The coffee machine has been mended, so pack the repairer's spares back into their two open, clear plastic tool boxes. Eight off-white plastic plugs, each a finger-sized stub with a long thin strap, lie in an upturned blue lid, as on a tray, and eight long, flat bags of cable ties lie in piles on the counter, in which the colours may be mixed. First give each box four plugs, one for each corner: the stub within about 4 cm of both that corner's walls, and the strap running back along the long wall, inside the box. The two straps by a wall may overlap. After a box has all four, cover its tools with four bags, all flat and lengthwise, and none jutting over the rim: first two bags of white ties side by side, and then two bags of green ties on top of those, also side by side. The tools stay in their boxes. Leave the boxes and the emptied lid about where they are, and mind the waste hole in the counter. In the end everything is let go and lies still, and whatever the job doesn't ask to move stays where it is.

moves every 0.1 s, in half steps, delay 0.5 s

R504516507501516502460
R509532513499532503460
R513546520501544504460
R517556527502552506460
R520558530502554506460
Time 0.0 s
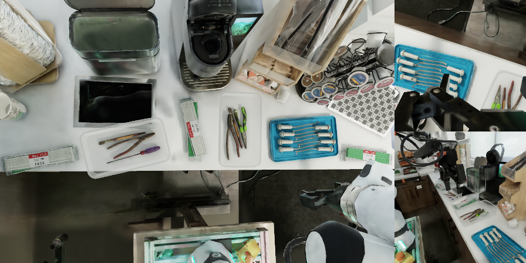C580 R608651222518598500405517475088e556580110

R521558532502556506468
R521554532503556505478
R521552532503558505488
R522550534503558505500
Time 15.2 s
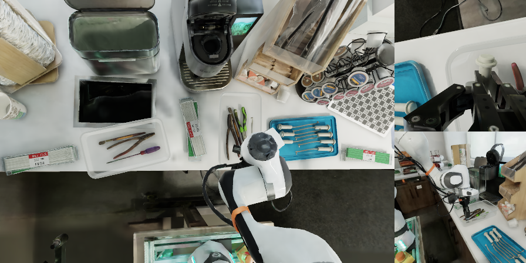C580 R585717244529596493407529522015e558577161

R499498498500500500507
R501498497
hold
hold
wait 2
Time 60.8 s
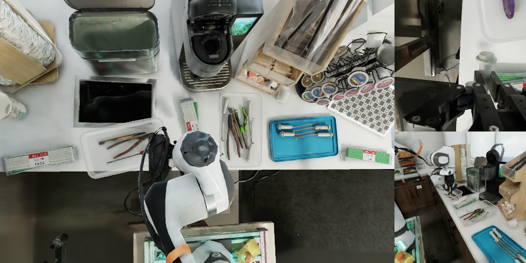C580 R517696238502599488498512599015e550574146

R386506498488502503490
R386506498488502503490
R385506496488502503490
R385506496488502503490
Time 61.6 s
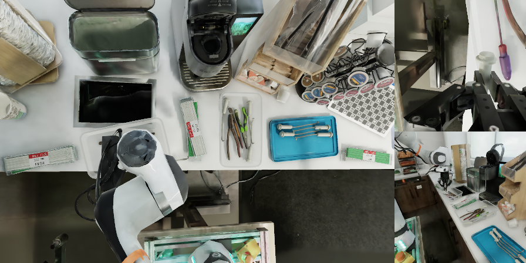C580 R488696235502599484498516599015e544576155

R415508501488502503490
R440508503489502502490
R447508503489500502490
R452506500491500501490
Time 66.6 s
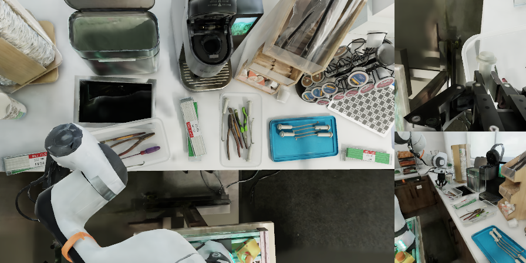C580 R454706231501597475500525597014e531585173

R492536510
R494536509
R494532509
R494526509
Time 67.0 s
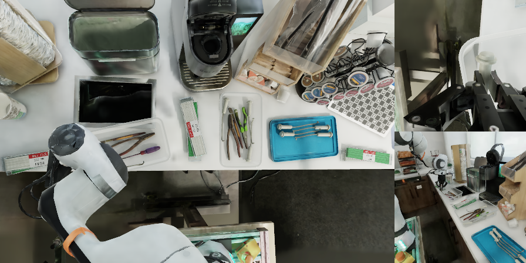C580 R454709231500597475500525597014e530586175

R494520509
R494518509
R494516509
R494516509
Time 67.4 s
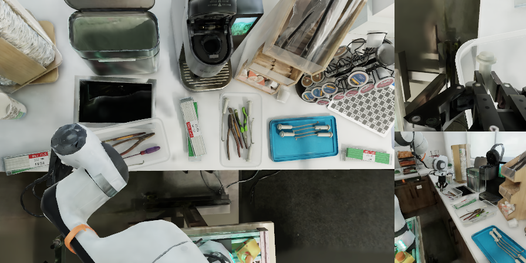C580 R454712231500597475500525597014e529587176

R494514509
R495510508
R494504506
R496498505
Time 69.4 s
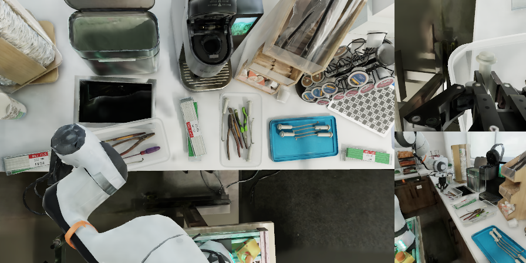C580 R453715232500597477499523597019e528588178

hold
hold
R507454500
R512410500
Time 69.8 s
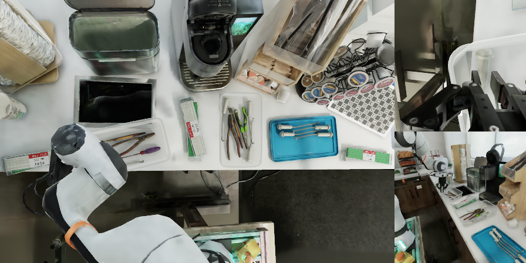C580 R453715232500597477499523597021e528588178

R539402505
R565410508
R584434508502502503500
R599464505
R605486501
R606496498501498504500
R604500499501496504500
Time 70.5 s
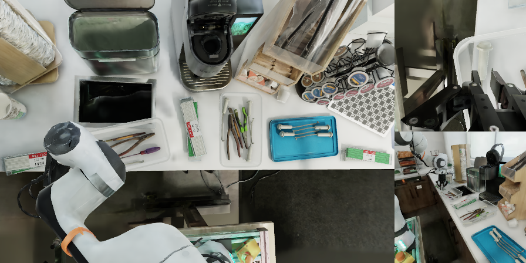C580 R455706233502597477499523597021e530585174

R602498498503496505500
R598498500504496507500
R598498503505498508500
R599500505507498507500
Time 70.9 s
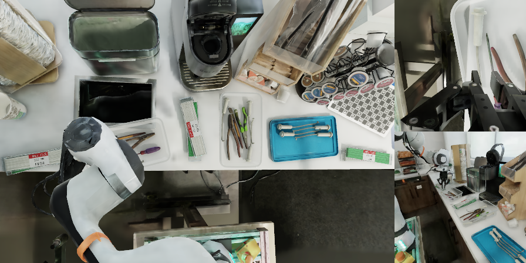C580 R468699236502598478501522598021e536581168

R597502506507498507500
R597502506507496507500
R598502508507496507500
R598502508506496506500
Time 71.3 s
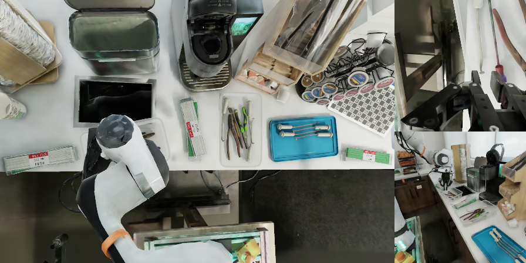C580 R483699238503598478500522598021e540579164

R599502509508496505500
R600502511508496505500
R599504509509494503500
R602504510509494503500
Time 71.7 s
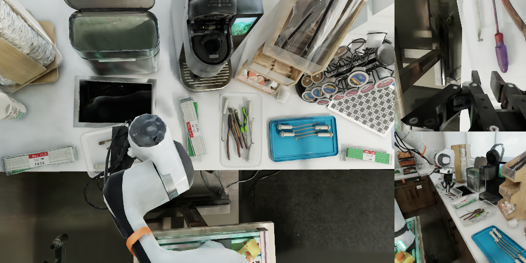C580 R497699239502598479501521598021e545577160

R602504510509494503500
R599502509509494503500
R600502511508494502500
R602502510508494502500
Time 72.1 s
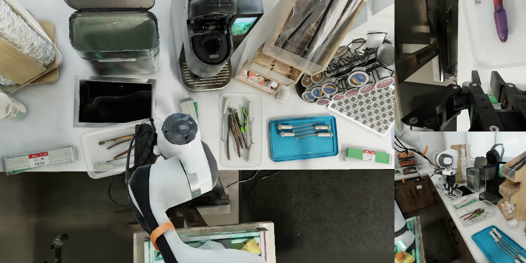C580 R513699242501598480501520598021e548576156

R599504509508496502500
R600504511508496502500
R600504511508494502500
R598504510508494502500
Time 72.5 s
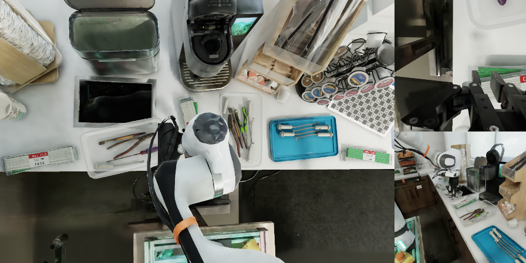C580 R527699244501598482501518598021e551575154

R598504510508494502500
R599504512508494502500
R598504510508494502500
R599504512508494502500
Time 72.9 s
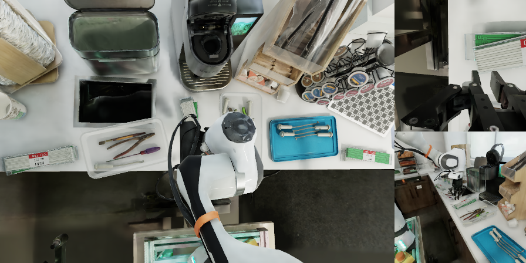C580 R540699245501599484501516599021e553575153

R600504514508494502500
R598506515508494502500
R600506518507494500500
R601506523507494500500
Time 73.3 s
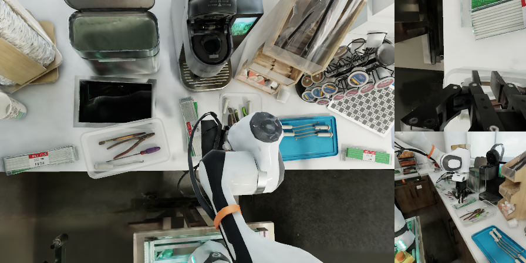C580 R554699247501599485501515599021e555575153

R599508524507494500500
R601510527506494498500
R604512528504494499500
R603512526504494499500
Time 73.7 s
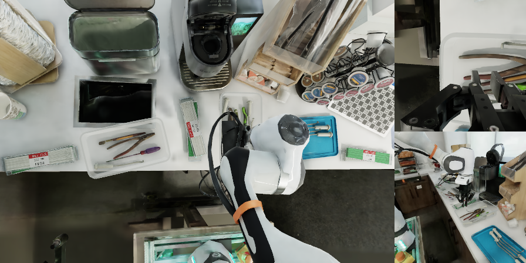C580 R568699248500599488501512599021e557575153

R606512527504494499500
R607512528504494499500
R602512529506494501500
R602512529506496501500
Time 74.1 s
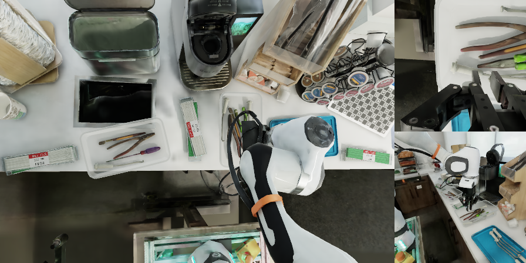C580 R582699250500599490501510599021e559575154

R601512530506496501500
R601512530506496501500
R602512532507496503500
R602514532507496503500
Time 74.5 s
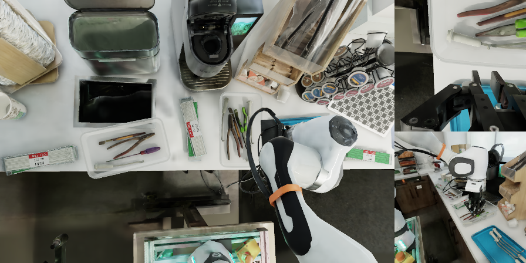C580 R599699252501600491500509600021e561577159

R601514530507496503500
R602514529506496501500
R605514529506494501500
R604514528506494501500
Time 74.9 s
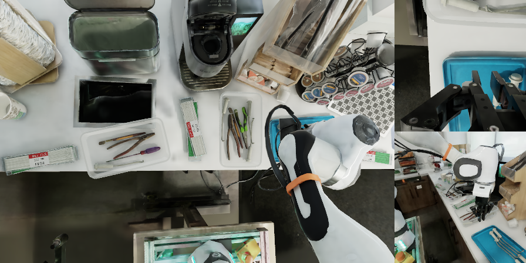C580 R611699254501600492500508600021e564578163

R604514528506496501500
R606514527504496502500
R603512526504496502500
R605518525504496502500
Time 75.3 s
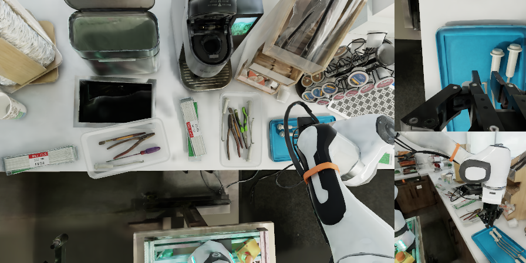C580 R625699256501600495500505600021e567581169

R602524524502496503500
R596526523502496503500
R574524519502494503500
R561530517502494503500
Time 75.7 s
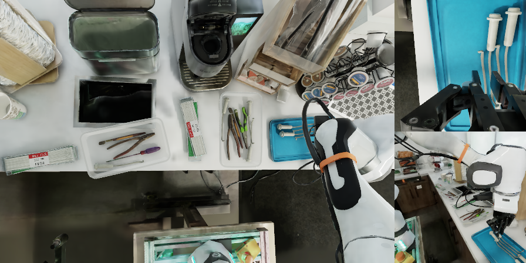C580 R639699259502600497500503600021e571584175

R549534516502496503500
R543534515503496505500
R539532513503496505500
R535528510503496505500
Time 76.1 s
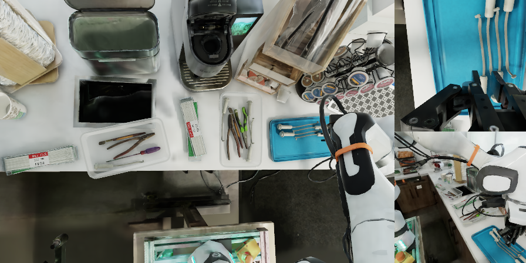C580 R653701261502600498500502600021e576589181

R533526510502496503500
R527522509502496503500
R525522510503496505500
R523522509505496504500
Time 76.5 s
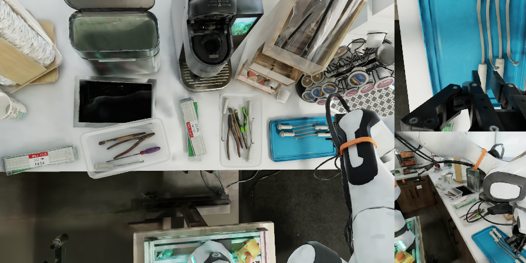C580 R659704262502600499500501600021e579593185

R523520509505496504500
R519518507503496505500
R514514507505496504500
R510512508503496505500
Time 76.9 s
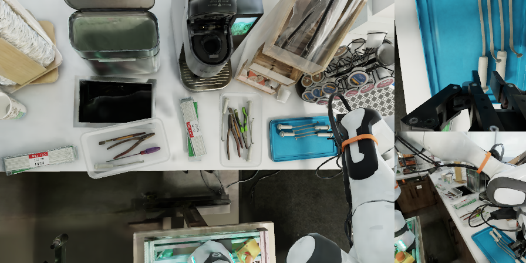C580 R663706263502600498500502600021e581595187

R507510507503496505500
R507510507503496505500
R506510506505496504500
R507510503
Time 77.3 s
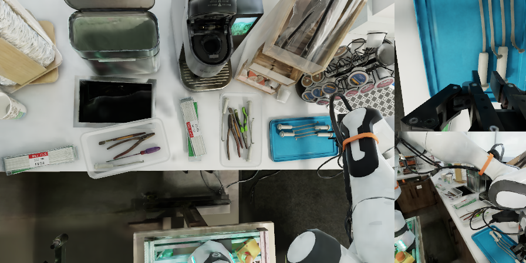C580 R665708263502600499500501600021e582597189

R506506501
R504502502
hold
hold
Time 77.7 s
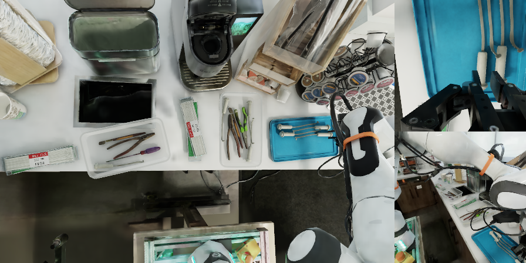C580 R665708263501600499499501600021e583597189

hold
hold
hold
hold
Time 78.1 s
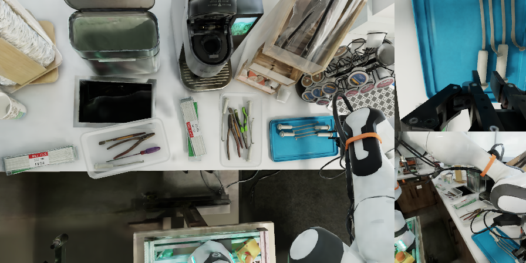C580 R666709263500600500498500600021e584598189

R500518500
R502530499
R502540499
R502536499
R499532498
R499526498
R499524498
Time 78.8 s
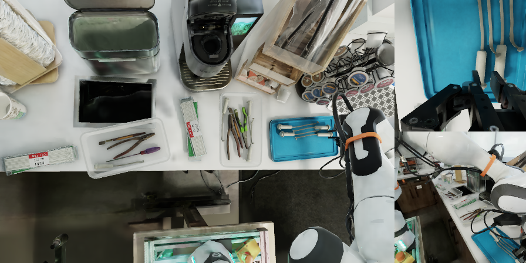C580 R666710264500600501498499600021e584598189

R501522497
R501522497
R499522496
R498520497
